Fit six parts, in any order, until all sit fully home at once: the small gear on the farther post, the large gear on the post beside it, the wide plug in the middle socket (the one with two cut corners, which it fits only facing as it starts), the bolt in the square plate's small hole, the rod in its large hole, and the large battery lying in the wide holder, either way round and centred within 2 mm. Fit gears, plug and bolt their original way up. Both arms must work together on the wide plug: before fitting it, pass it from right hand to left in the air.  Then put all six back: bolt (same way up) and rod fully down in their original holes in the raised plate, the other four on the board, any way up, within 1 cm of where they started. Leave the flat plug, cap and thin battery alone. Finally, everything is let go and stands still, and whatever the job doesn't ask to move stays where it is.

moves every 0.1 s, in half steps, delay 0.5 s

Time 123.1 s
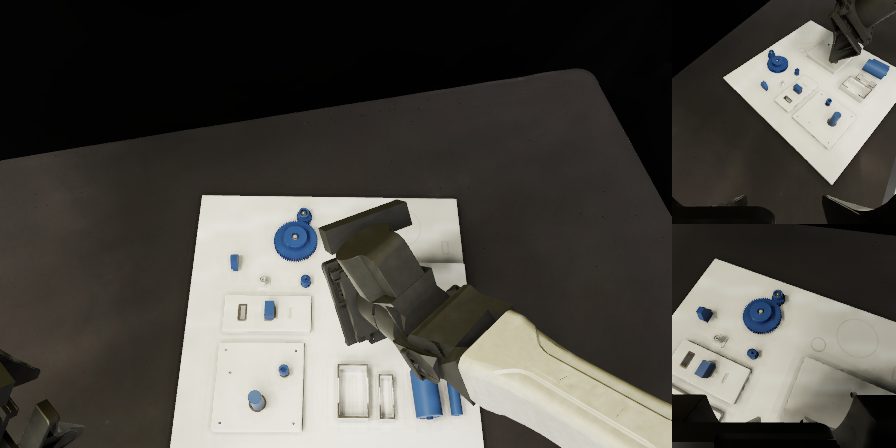C562 R507671317469575558590503544042 L433646278551568552571500430074

R438476570527482513500
R444482564524484512500
R453482556520486510500
R463476545518490510500
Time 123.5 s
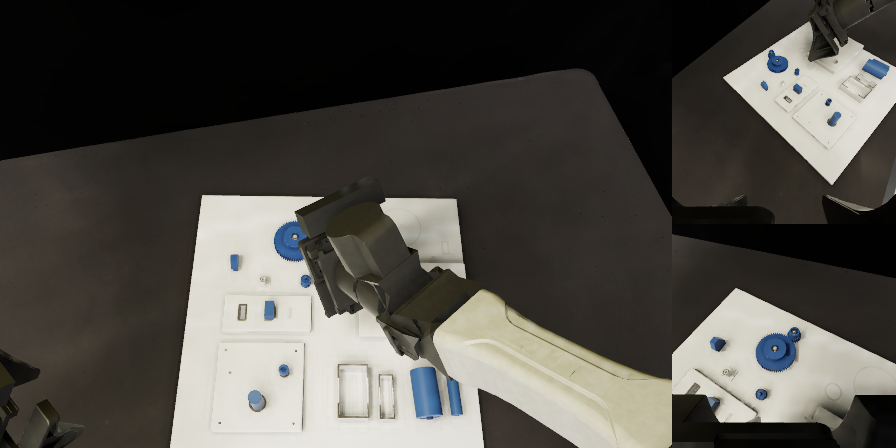C562 R500672326459567562585502553042 L433646278551568552571500430074

R469478536514494509500
R471482531512496508500
R474488528510496507500
R475492526508498507500
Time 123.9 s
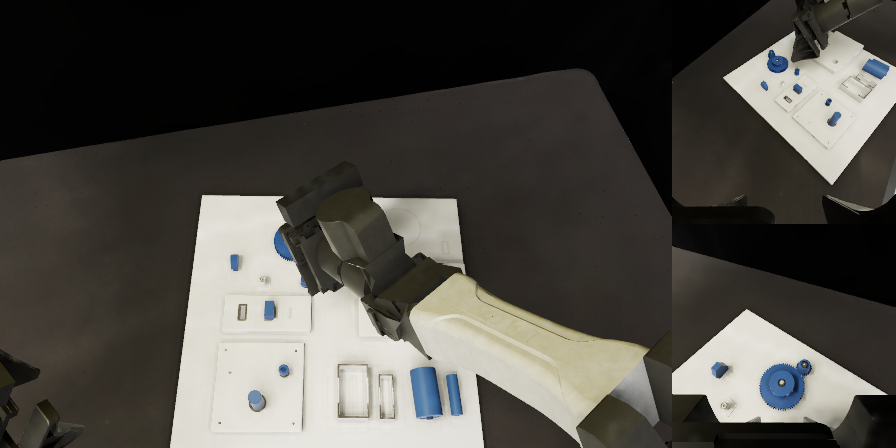C562 R494674334452560564580501560042 L433646278551568552571500430074

R478492524507498504500
R479492525507498504500
R479492525507498504500
R481486521506498506500
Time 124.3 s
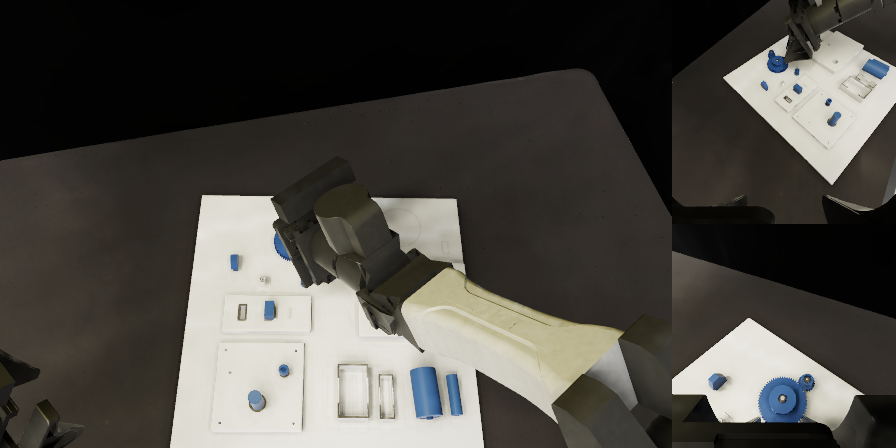C562 R491675337449557565578500562042 L433646278551568552571500430074

R483482520506500506500
R484478518506500506500
R486478519507500504500
R486480517505500504500
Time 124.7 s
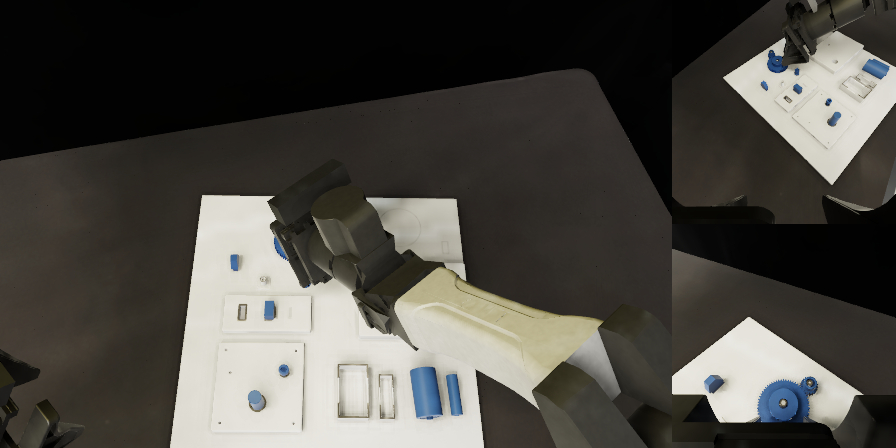C562 R490678338449557564578500563042 L433646278551568552571500430074

R487480515
R489484513
R493490508
hold
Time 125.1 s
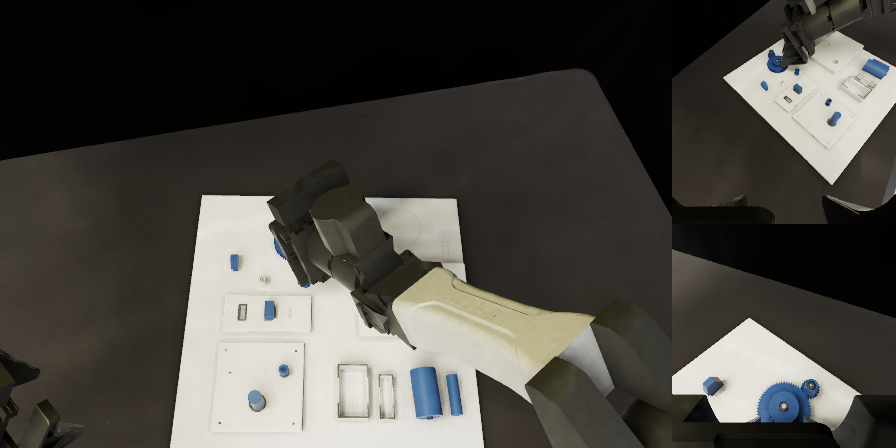C562 R490678338448556565578500563042 L433646278551568552571500430074

hold
R501504498
hold
hold
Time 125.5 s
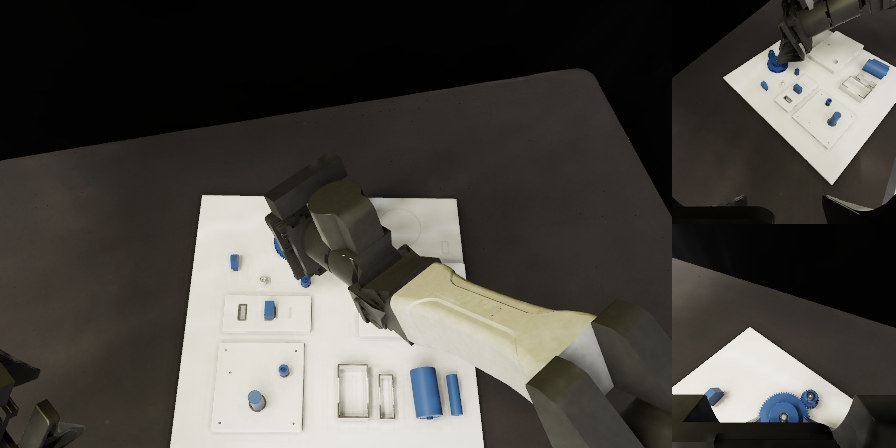C562 R488675341447553566578500563042 L433646278551568552571500430074

hold
R499508504
R498512506
R497516510
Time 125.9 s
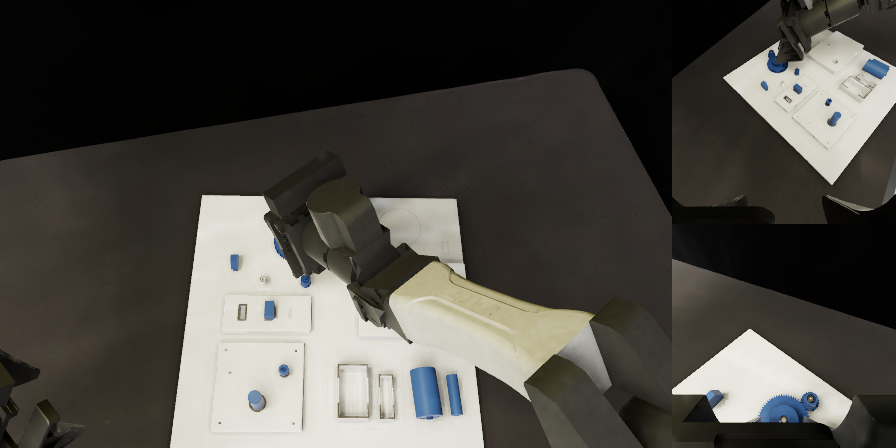C562 R488676341447554566578500563042 L433646278551568552571500430074

R496514511
R496506511
R496502511
R497504510
R497502510
R498500508
R498496506
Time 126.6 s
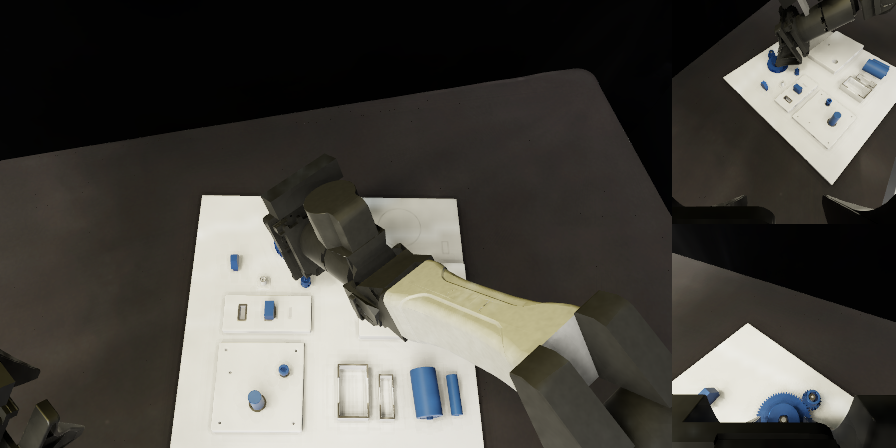C562 R488679341448555565578500563042 L433646278551568552571500430074

R497492503
R497494503
R499494504
R499496502
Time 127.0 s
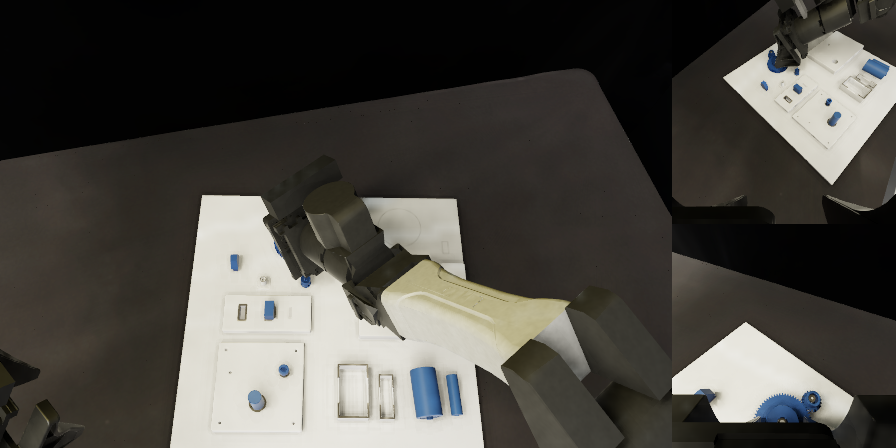C562 R488680342448555565578500563042 L433646278551568552571500430074

hold
hold
hold
hold
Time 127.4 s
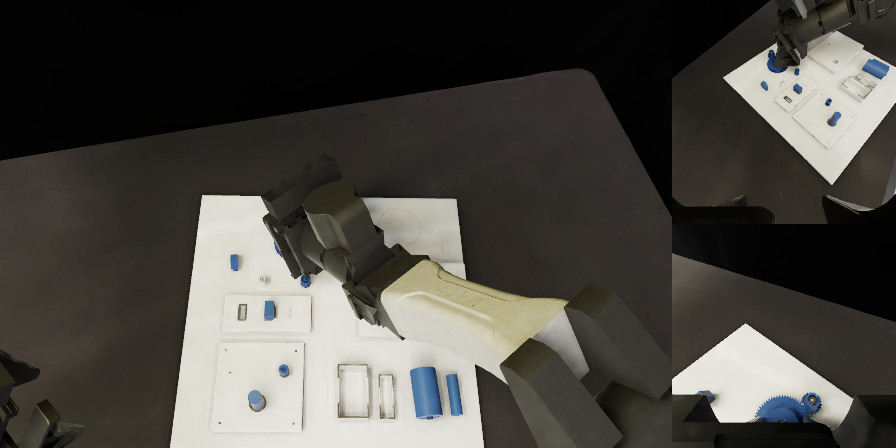C562 R487680342447554566578500563042 L433646278551568552571500430074

R501500498499500502460
R501500498499500502460
R501502498500500500470
R503502499500502500471
R503502499500502500471
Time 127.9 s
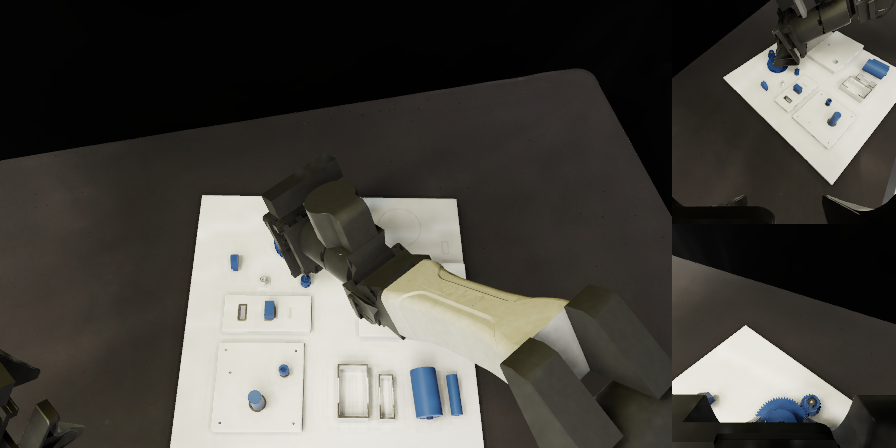C562 R487680343447554566578500563042 L433646278551568552571500430074

R503502499500502500471
R502496501
R502490501
R501480503
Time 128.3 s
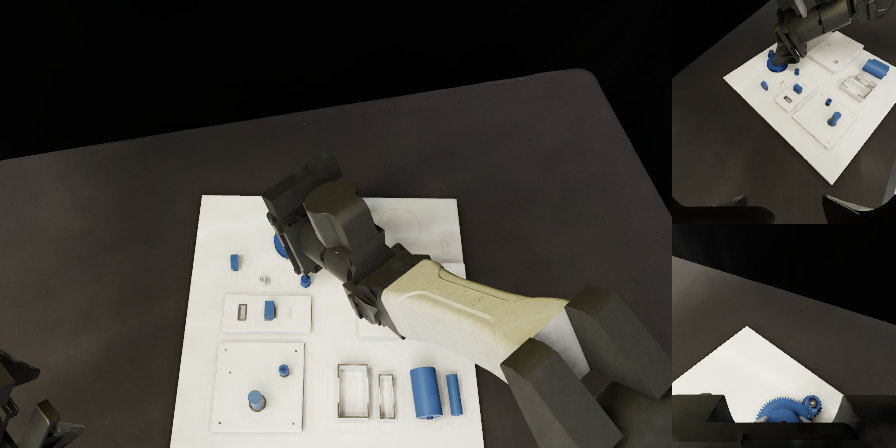C562 R487679343447553566578500563030 L433646278551568552571500430074

R501472503
R499460504
R499446504
R499432504
R501418504
R511400506
R521390507504506501490
R549408509504512501490
R575440507500516500490
R592472502497518497490
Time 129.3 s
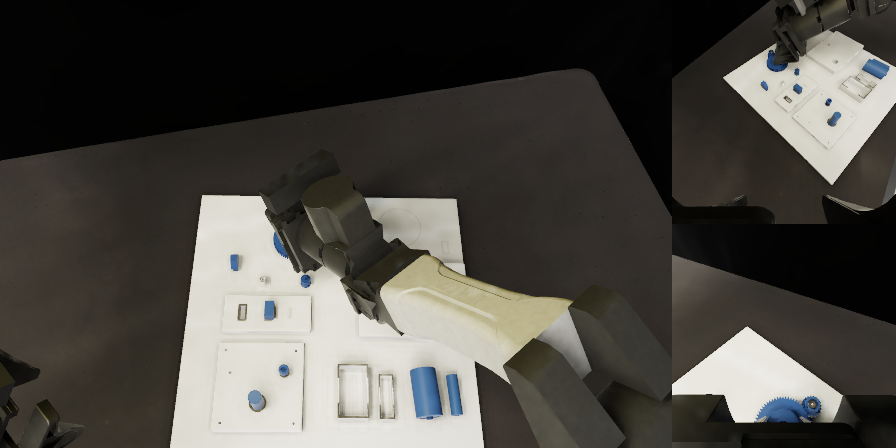C562 R487676343447555565577500563030 L433646278551568552571500430074

R603504493491520495490
R603518487492520493490
R596512489493520496490
R592500494496520499490
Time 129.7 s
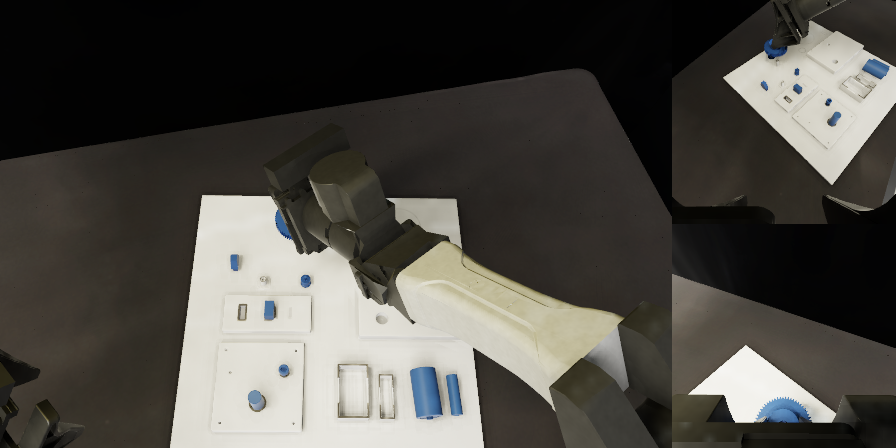C562 R491664346448550569580500560030 L433646278551568552571500430074

R592490502500520500490
R587486503502520501490
R571502502504516501490
R550514501504512501490
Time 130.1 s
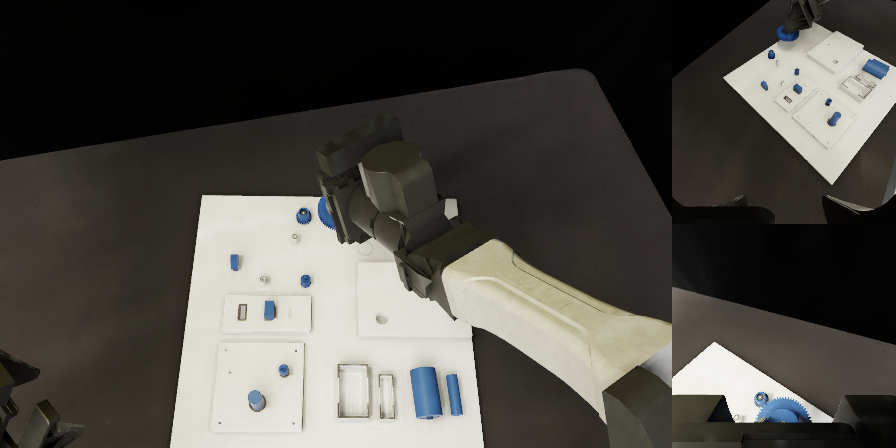C562 R507667347456554572586500552030 L433646278551568552571500430074

R534520500504508501490
R516520501506504502490
R507522504
R502528501
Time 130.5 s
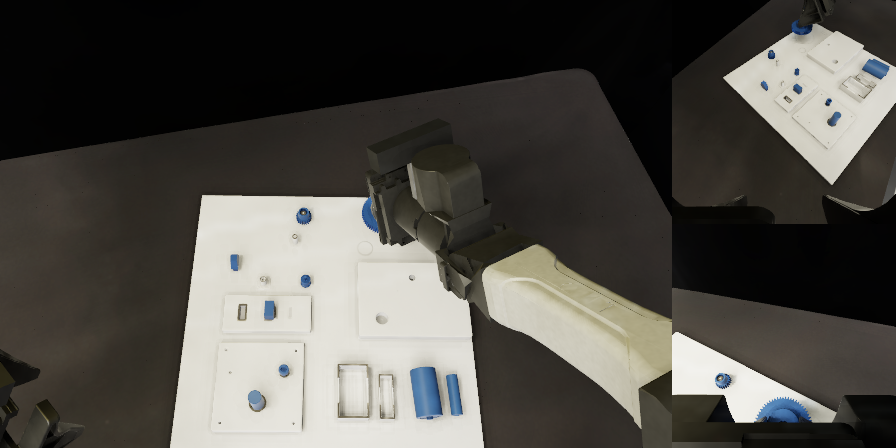C562 R521669348465556575591500542030 L433646278551568552571500430074

R500534500
R501536496
R502534494
R502532492
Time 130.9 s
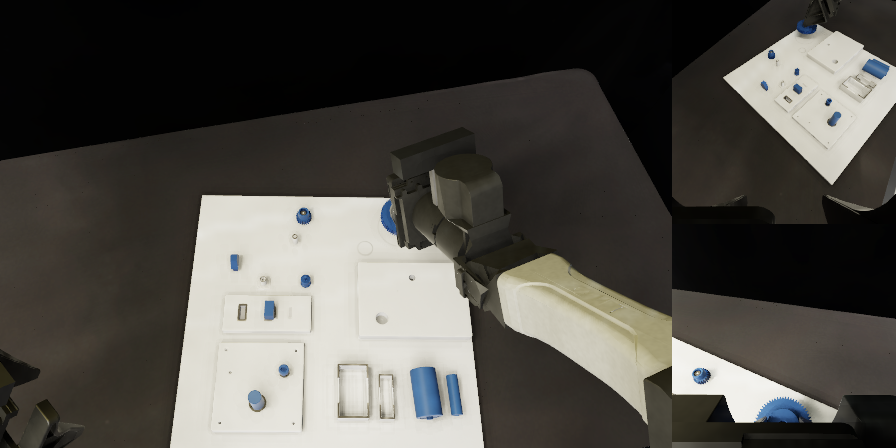C562 R525671349467554578592500539030 L433646278551568552571500430074

R504532493
R504530493
R502526492
R503522490
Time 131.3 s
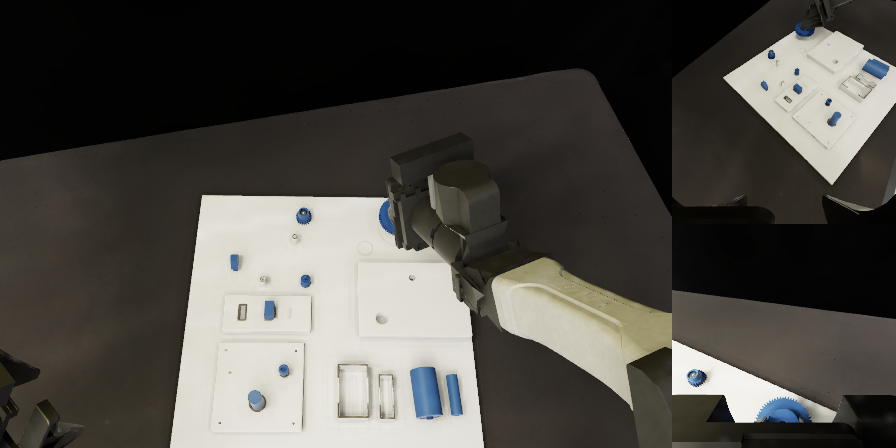C562 R525675350466552578592500539030 L433646278551568552571500430074

R505518491
R505518491
R506520489494502498490
R506520489494502498490
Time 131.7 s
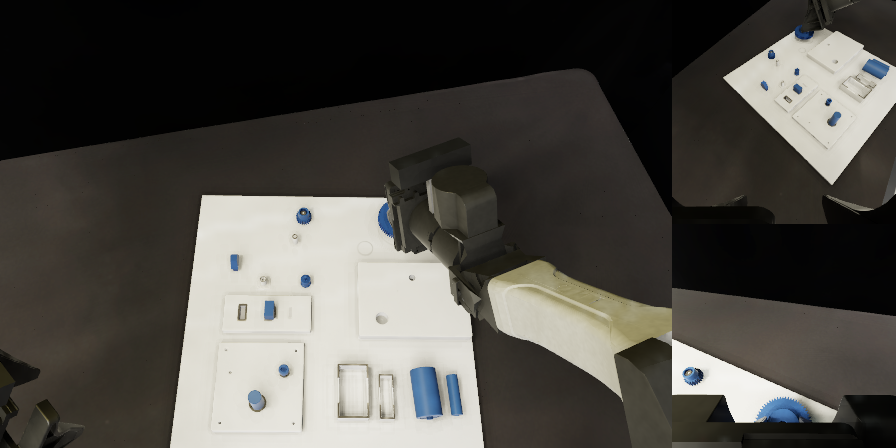C562 R525677350466552578592500539030 L433646278551568552571500430074

R505518491
R502514492
R501506496
hold
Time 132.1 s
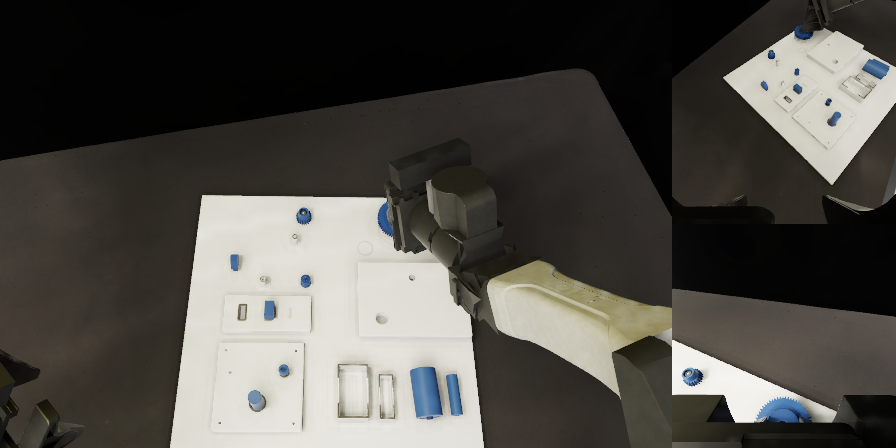C562 R525677350466552579592500539030 L433646278551568552571500430074

hold
hold
R501502498
R501504498
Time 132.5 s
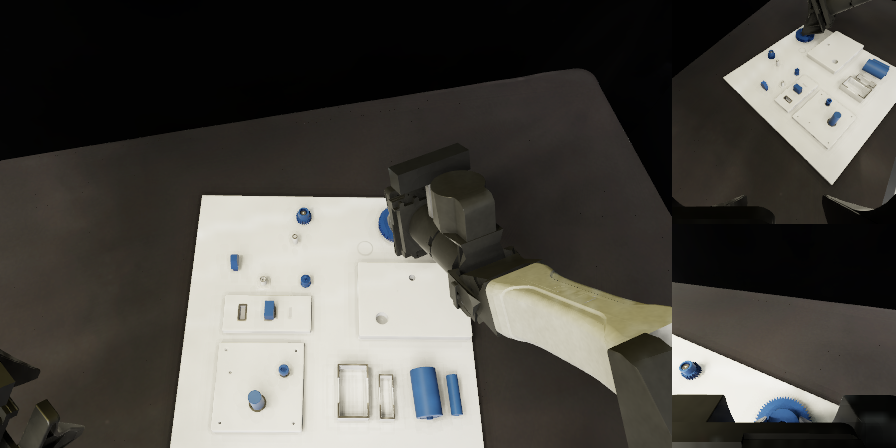C562 R525679349467553578592500539030 L433646278551568552571500430074

R501504498500500500514
R503502499500500500512
R502498501500500500511
R499496502
R499490502
R499484502
R499466502
R499450502
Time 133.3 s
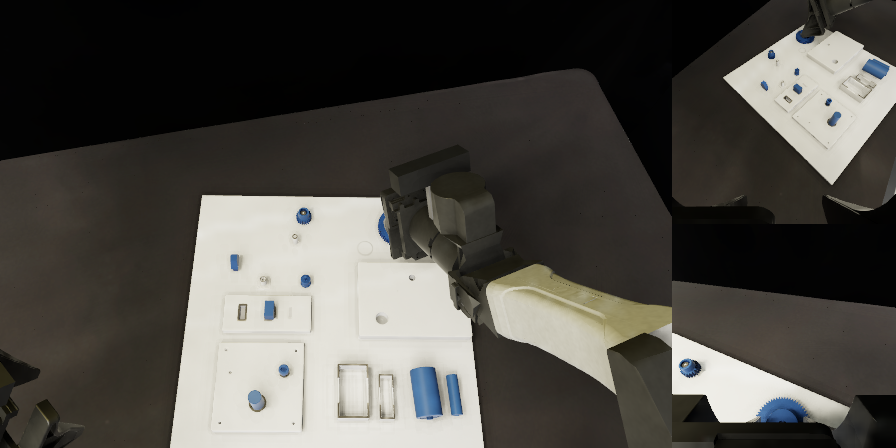C562 R525679349467554578592501539040 L433646278551568552571500430074

R499430502
R496406505
R463408509510494503500
R435426507511488506500
R437454501510488503500
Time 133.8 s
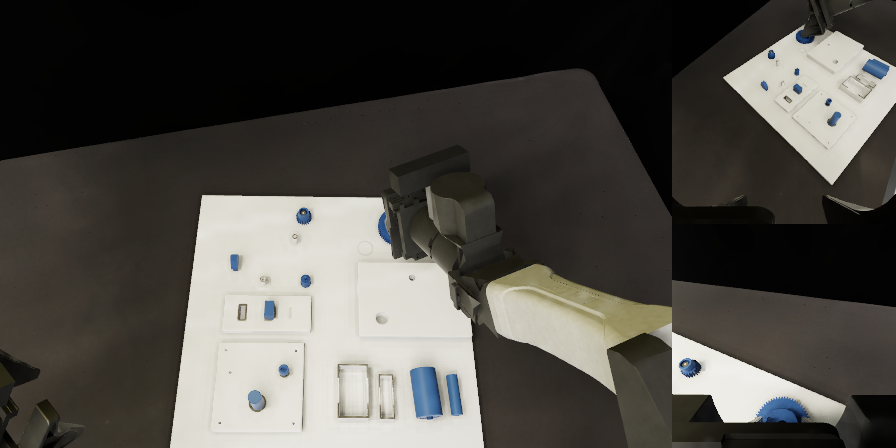C562 R526680348467555577592501539039 L433646278551568552571500430074

R421472492507484504494
R415478496507484504494
R404478505511482506500
R423476511511488506500
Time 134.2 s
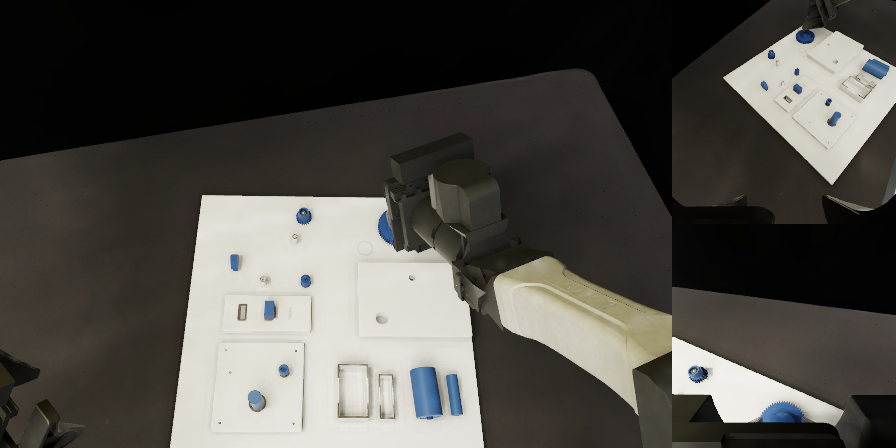C562 R524672350466553578592500540039 L433646278551568552571500430074

R426476514513488506495
R431474520514490509495
R428474523516490509500
R429476519514490509500
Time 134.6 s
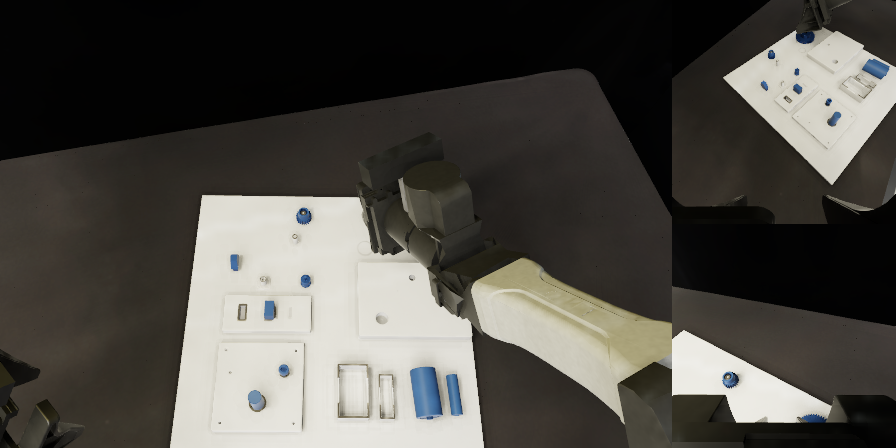C562 R512672346459552574588501548034 L433646278551568552571500430074

R442472517512492508500
R455476521512494508500
R463478524512496508500
R467482523511496506500
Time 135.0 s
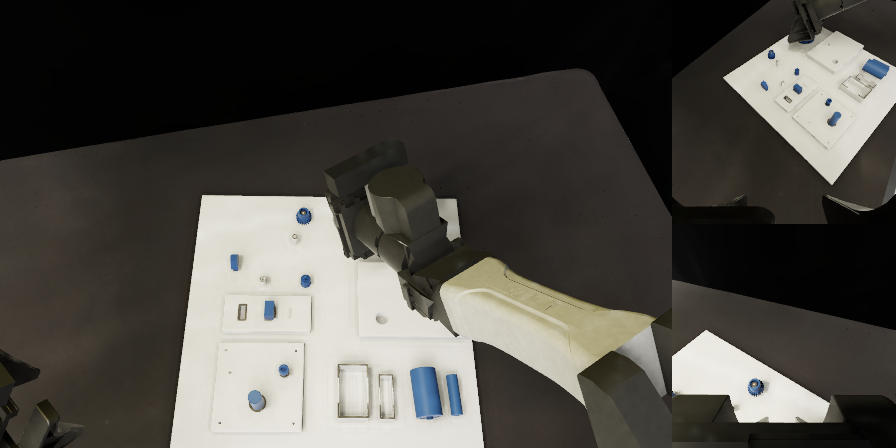C562 R502674346453551572584501554028 L433646278551568552571500430074

R466486521511496506500
R465482518511496506500
R465480518511496506500
R466480521511496506500
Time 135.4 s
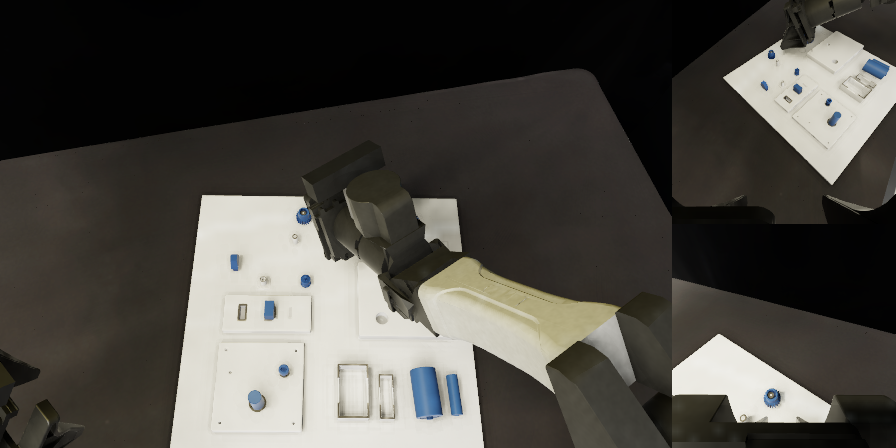C562 R498675347451549572583501556028 L433646278551568552571500430074

R471476520511496506500
R473474519511496506500
R474470515509498505500
R476470515509498505500
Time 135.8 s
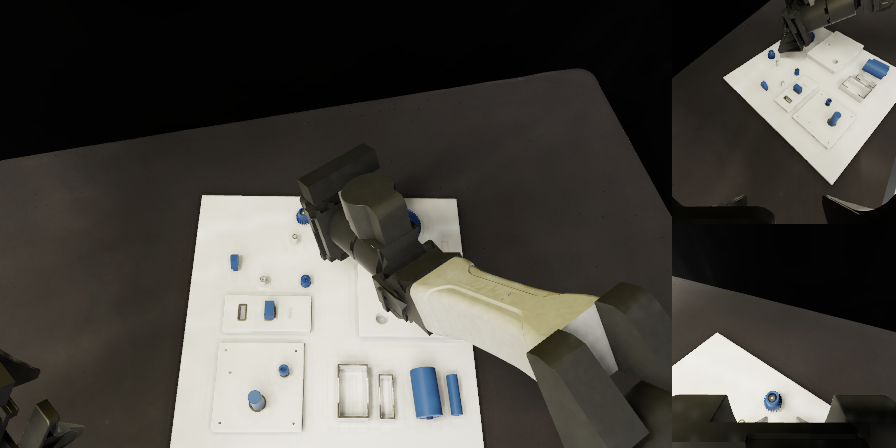C562 R496678348450549572582501557028 L433646278551568552571500430074

R476470515509498505500
R477472514509496505500
R480476510507498504500
R487486506
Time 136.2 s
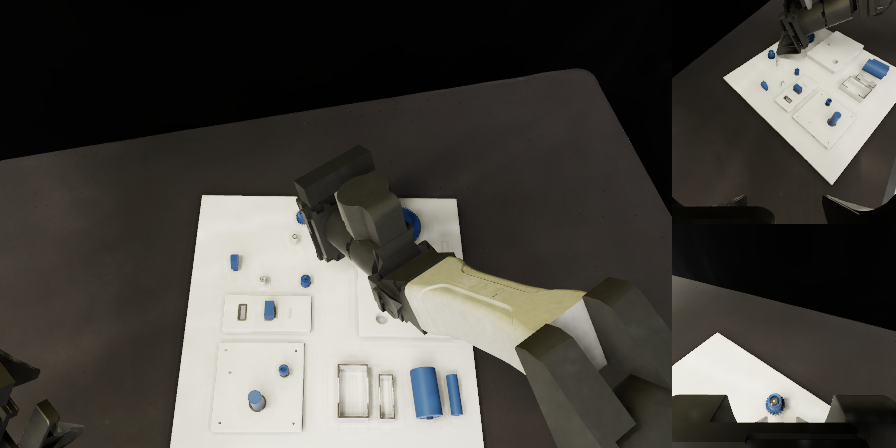C562 R495679348450548572582501557028 L433646278551568552571500430074

R495494503
hold
R503504499
R503502499
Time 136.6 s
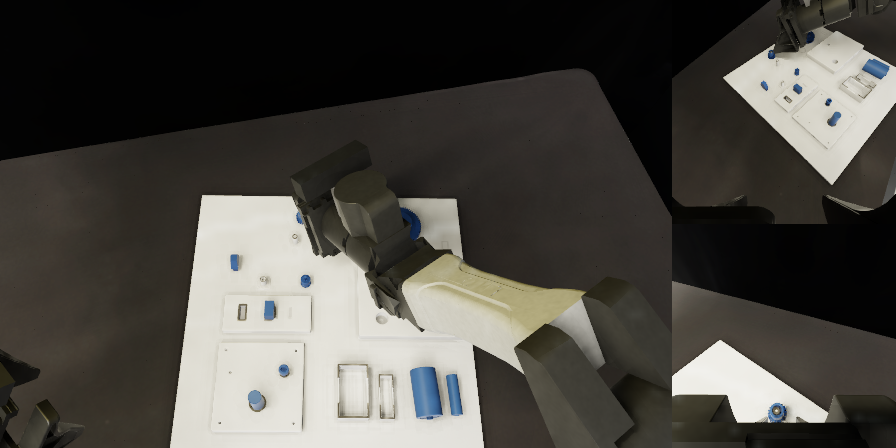C562 R492675350448545573582501557028 L433646278551568552571500430074

R503502499
hold
R499508504
R494512506
R493514510
R491512510
R491508510
R491504510
R492504506
